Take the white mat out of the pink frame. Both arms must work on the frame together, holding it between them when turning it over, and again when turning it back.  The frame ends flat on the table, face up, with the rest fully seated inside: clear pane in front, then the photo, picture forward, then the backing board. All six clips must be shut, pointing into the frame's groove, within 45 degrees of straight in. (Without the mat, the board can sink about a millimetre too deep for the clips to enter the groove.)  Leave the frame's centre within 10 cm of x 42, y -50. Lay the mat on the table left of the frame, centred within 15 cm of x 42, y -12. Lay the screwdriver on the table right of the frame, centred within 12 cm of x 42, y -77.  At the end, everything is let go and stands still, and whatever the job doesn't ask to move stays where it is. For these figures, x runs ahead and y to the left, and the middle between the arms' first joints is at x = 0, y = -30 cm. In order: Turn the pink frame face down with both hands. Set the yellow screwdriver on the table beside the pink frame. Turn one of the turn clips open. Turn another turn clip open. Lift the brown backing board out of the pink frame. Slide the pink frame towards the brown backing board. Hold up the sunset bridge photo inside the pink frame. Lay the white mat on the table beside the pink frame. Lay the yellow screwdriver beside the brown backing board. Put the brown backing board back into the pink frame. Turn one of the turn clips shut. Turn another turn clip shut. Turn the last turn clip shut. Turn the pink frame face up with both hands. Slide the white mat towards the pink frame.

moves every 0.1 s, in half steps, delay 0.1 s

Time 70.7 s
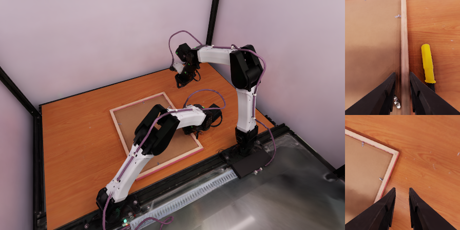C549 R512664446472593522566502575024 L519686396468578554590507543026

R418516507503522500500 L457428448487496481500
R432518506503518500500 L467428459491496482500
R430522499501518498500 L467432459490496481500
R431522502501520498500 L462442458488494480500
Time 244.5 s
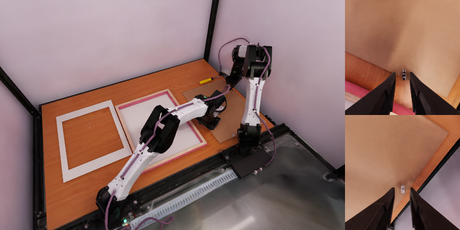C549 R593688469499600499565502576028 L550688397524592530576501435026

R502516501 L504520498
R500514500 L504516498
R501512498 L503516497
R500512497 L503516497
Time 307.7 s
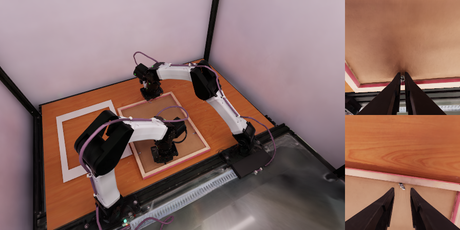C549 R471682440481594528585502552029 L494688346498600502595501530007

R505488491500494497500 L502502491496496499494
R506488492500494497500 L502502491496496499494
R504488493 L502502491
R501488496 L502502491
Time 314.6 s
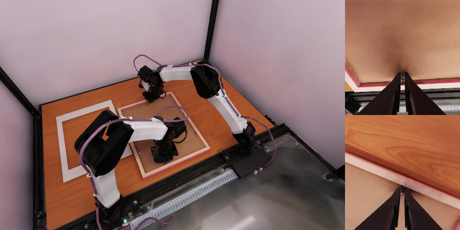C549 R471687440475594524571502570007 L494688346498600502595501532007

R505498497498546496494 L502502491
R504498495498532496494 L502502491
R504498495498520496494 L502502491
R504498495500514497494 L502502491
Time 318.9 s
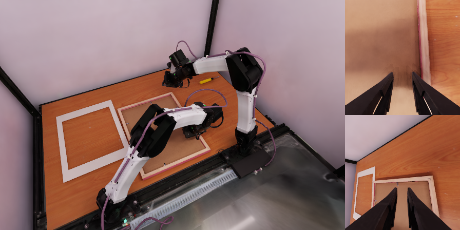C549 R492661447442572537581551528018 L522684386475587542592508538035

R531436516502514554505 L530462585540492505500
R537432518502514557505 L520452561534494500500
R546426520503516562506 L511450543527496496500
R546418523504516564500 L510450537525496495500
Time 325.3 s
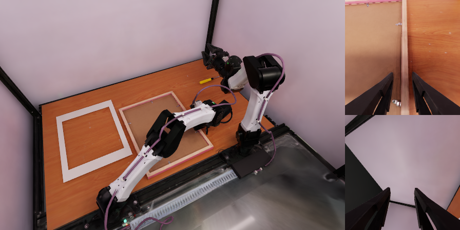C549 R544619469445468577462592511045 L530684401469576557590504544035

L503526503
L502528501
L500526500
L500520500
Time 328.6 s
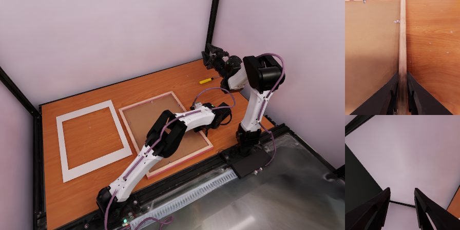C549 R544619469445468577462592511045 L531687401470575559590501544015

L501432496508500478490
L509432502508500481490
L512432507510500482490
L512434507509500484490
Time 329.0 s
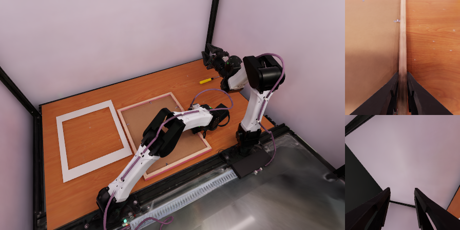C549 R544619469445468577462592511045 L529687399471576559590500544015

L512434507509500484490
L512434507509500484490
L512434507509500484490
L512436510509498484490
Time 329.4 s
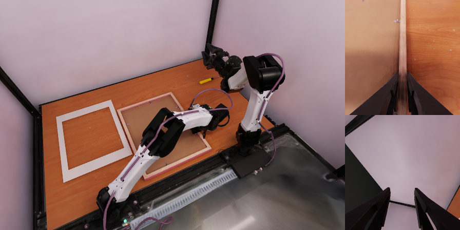C549 R544619469445468577462592511045 L529687399472576559590500543015

L512442510510498485490
L511456512509498489490
L508476509507498495490
L504492508
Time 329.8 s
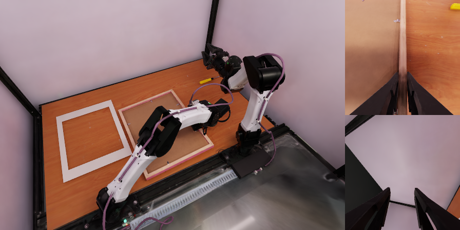C549 R544619469445468577462592511045 L530680399477577560590493544015

L501496508
L501498508
L502498507
L499502504
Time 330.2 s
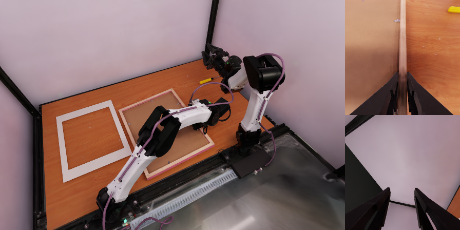C549 R544619469445468577462592511045 L531679399478577560589491544015

L497506503
L494512500
L494512500
L494510500
L494510500
L494510500
L494510500
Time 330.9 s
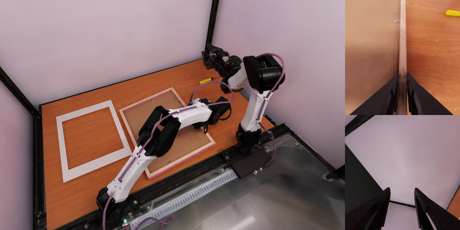C549 R544619469445468577462592511045 L531678400478576561589489545015

L496508499
L496504499
hold
hold
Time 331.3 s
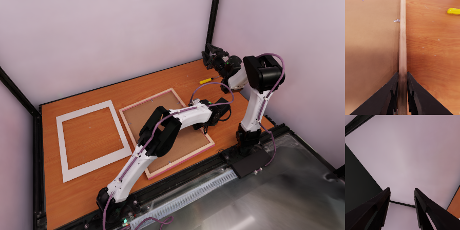C549 R544619469445468577462592511045 L531679400477576561589491545015

hold
L494468498505502491490
L491438495510502482490
L491432495511502481490
L493396496516500469490
L493370502521498460490
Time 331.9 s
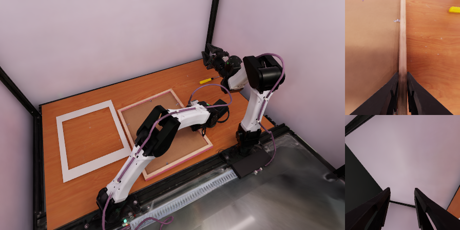C549 R544619469445468577462592511045 L529679399479576562590490543015

L490384499517498464490
L484382497518498463490
L478386495518498463490
L476410491514500470490
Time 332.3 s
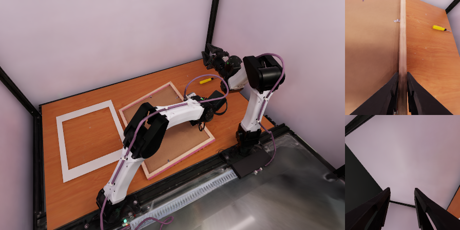C549 R544619469445468577462592511045 L528665398490573567587473543015

L474400491517500467490
L471392494521500463490
L474406494518500466490
L471398491518500463490
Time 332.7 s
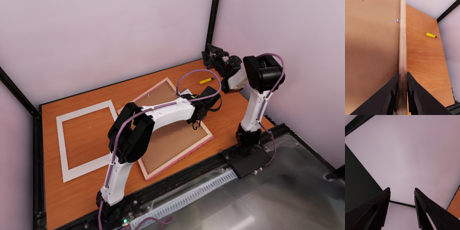C549 R544619469445468577462592511045 L524656396497571571583462541015

L468392491521500460490
L475410489518502466490
L469404487521502463490
L466400487523502460490
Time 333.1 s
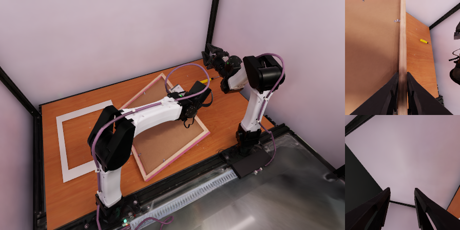C549 R544619469445468577462592511045 L519646394505567574577451540015

L473414488522502464490
R477500478500490500500 L471412488521502463490
R455500457500480500500 L475414489522502461490
R440498441500474500500 L473416488522504461490
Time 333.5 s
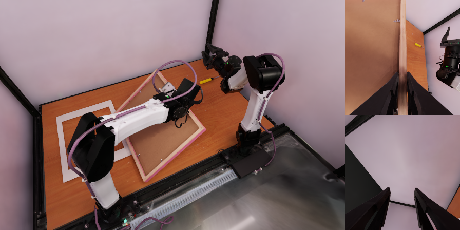C549 R543620468445469577462592510045 L512638391511562578571441538015

R425488427503468500500 L466414485525504458490
R423474420507466504500 L464414483523504457490
R429468420510466503500 L467418483525504458490
R429472420509466502500 L469420481523506457490
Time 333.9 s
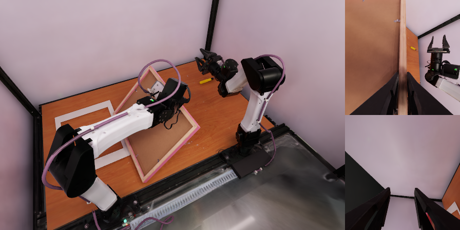C549 R533622460434472570462592502045 L505630388516555582563431534015

R429474420509466502500 L469422481524506455490
R432472419507468504500 L469424481524508455490
R430472418509468505500 L467428480524508455490
R432474419507468504500 L467432477526508454490
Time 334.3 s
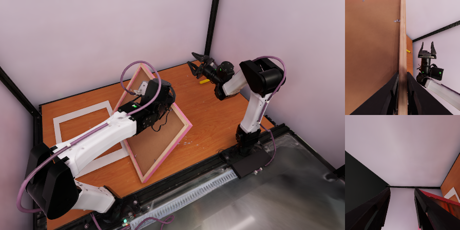C549 R522622450424471558462592496045 L496624384521548585555422530015

R435474422507468504500 L471436476524510455490
R436474420507468504500 L490446484519510461490
R435476419507468504500 L508456494516510469490
R436478420507470504500 L523466501512512473490
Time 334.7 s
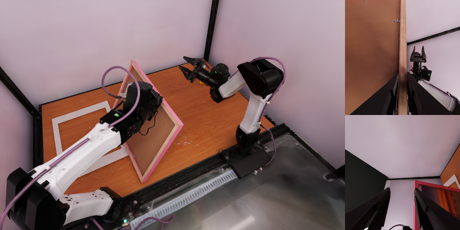C549 R512621440416471546463592490045 L488619381524540589546415526015

R435478419507468504500 L524470502512512476490
R438478422506468505500 L524470502512512476490
R440478426506470505500 L524470502512512476490
R437478432506474505500 L524470502511512478490
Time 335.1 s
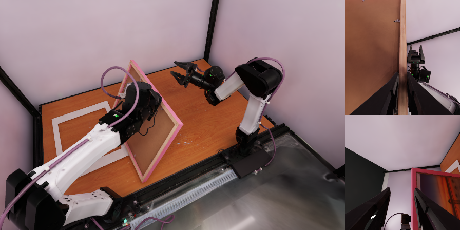C549 R501621429410471532465592484045 L488619381525539589545414525015

R440478441506478505500 L527472502510510479490
R443478452506482505500 L529472503508510481490
R456476468506488505500 L527474502509510484490
R463478479506494505500 L523478501506508487490
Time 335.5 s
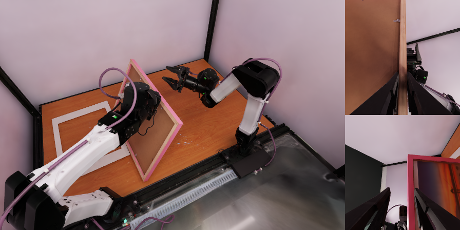C549 R493621419407471520467592480045 L488617381527535589541412523015

R468480486506498505500 L517486501504506493490
R469482490505500504500 L507494501
R472484492505502504500
R474482497505504504500 L496504502
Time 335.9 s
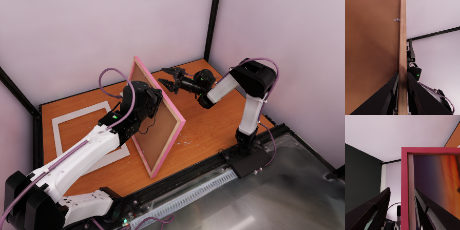C549 R488620416406470517467592479045 L491614381533531589535408519015

R476484498505506504500 L496504502
R474486497506506502500 L496504502
R476488498506504502500 L496504502
R480488502506504502500 L496504502
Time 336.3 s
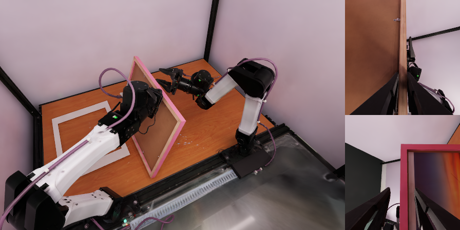C549 R486620414407469517466592479045 L491614381533531589535408519015

R486488504504504501500 L494502500
R491486505506504502500 L494502500
R490484502506504502500 L494502500
R492484501506504502500 L496502499
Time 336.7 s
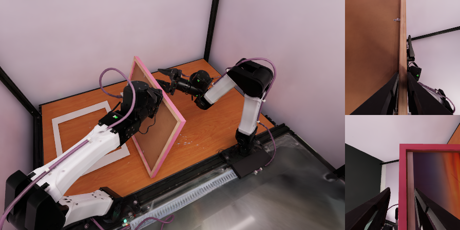C549 R485620414407469518466592479045 L491615381533531589536409519015

R492484501506502502500 L496502499
R492486501506502502500 L496502499
R496492502 L496502499
hold
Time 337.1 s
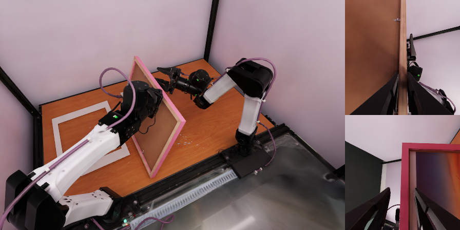C549 R484618415407467518464592481045 L491615381533532589536409519015

hold
hold
hold
hold
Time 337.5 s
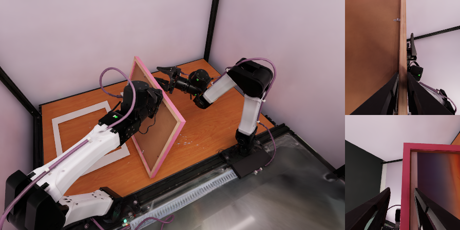C549 R484618415407467518464592482045 L491615381532532589537409519015

hold
R488500493497498503500
R481500489496498505500
R476496485495498506500
R483490489497498510500
R490480494498500512500
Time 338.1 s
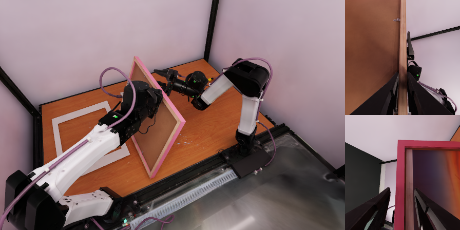C549 R480620413407469517465592480045 L491615381532532589537409520015

R491476495499502510500
R494474495499500510500
R494472492501500508500
R494474495499500507500
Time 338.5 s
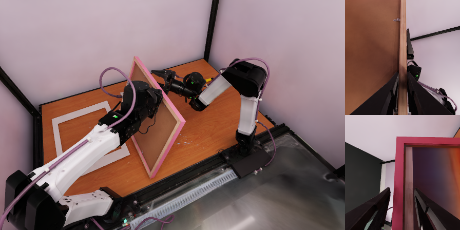C549 R478619412407467518464591480045 L491615381532532589537409520015

R495478496
R497482497
R500486500
R501486498
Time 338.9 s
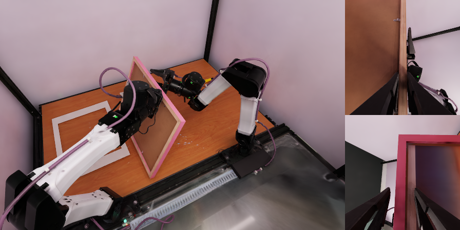C549 R477618411408466518462590480045 L490615381531532589537409520015

R501488498
R501488498
R501488498
R501488498
R503490497
R503490497
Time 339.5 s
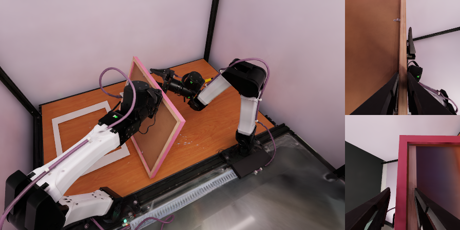C549 R477618411408465519462590480045 L490615381531532589537409520015

R503492497
R503492497
R503492497
R503492497
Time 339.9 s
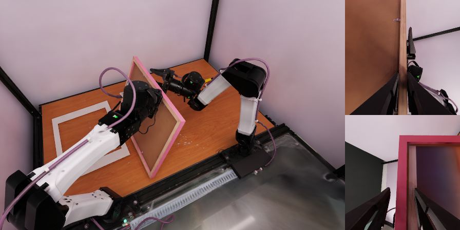C549 R477618411408465519462590479045 L490615381531532589537409520015

R503492497
R503492497
R503492497
R503492497
R500494497
R500498497
hold
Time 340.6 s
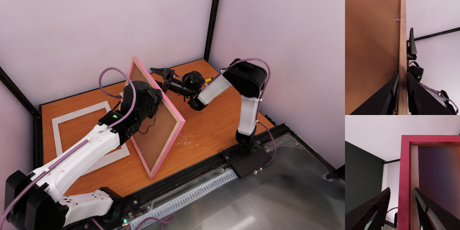C549 R477617411408465519461590479045 L490615381531532590537409520015

hold
R497498497
R493496496
R493496496
R494496495
R494496495500500500460
R495496496500500500460
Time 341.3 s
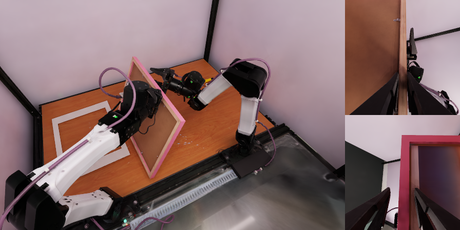C549 R477617411408465519461590479037 L490615381530532590537409520015

R495496496502500501471
R500492497503500503481
R500492497503500503481
R500492497503500503481
R500492497
R500494497
R498492499
R498492499
R498494499
R500494497
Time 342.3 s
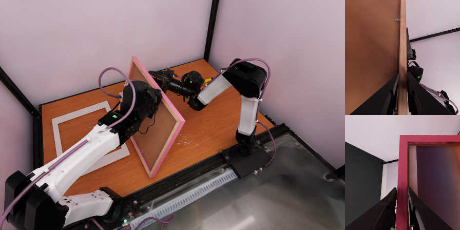C549 R476617411408466519462590479020 L490615381530532590537409520015

R500496497 L504502501
R500496497
R501496498 L504502501
R501496498
R500496497 L504502501
R501496498
R501496498
R500496497
R501496498
R501496498
R501496498
R503478513506500490490 L504482514505502488490
R504458529512500479490 L502466528510500479490
R507448542516500469490 L503456537514500470490
R513444547518498463490 L506452539517502464490
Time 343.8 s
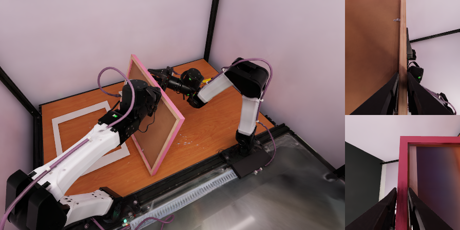C549 R475614414407468519465592482020 L489613384530528591534407517015

R512458544516498459490 L503464537514502462490
R511476543513498456490 L500478534511502462490
R511494543512498455490 L501494533507504461490
R514504543510498454490 L503506534507504461490
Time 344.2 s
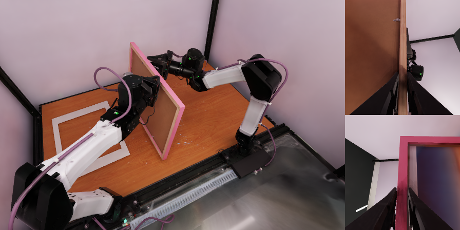C549 R476605420403481515480598494020 L489605390534511594519402505015

R518512547510498454490 L505514538508504460490
R521514549511500452490 L506518539508504460490
R523520551510500454490 L508524540509504461490
R522526552510500454490 L508532543509504461490
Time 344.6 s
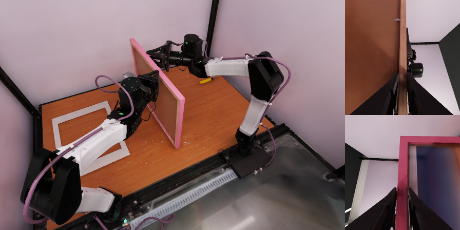C549 R476603427401498515499600504020 L489603397534495594500400495015

R519542555509498452490 L505546546507504461490
R518556557506498453490 L504558548505504460490
R519566555505500454490 L505566546504504461490
R523566548502500457490 L508568540501504464490
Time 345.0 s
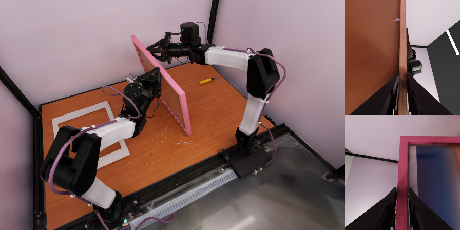C549 R476604435402515515517597516020 L489606405532478592482403483015

R525556539498500465490 L508560531498504472490
R524550531498502472490 L506554524497504479490
R525542526496502476490 L506548518496504483490
R525540523495502481490 L507548516493504486490
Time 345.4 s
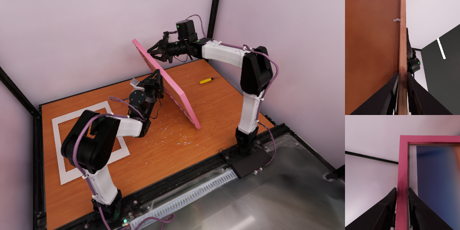C549 R476610440405528516531592522020 L489611410528468590468408478015

R523538522494502482490 L507544516492504488490
R523534522493504484490 L507542516492502491490
R525532523493504484490 L507540516492502491490
R523530525494504485490 L507538519492502491490
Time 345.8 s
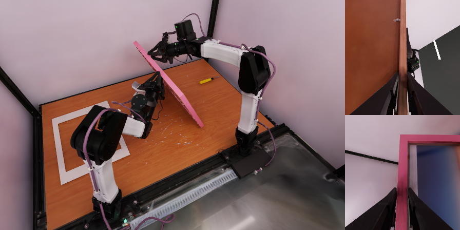C549 R476613441407534516537590525020 L489615411527464589463411475015

R523528525493506486490 L507534519491502492490
R525522523492506491490 L509530518490502494490
R526518519491506492490 L510524513488502498490
R526514519490506494490 L508522512487502500490
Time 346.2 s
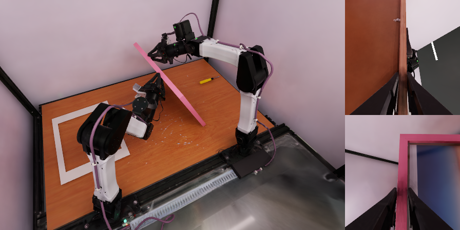C549 R476616442408537516540588526020 L489617412526461588460413473015

R524512518490506494490 L508520512487502500490
R524512518490506494490 L508520512487502500490
R524514515490506494490 L508520512487502500490
R521514512491506495490 L507522511489502501490
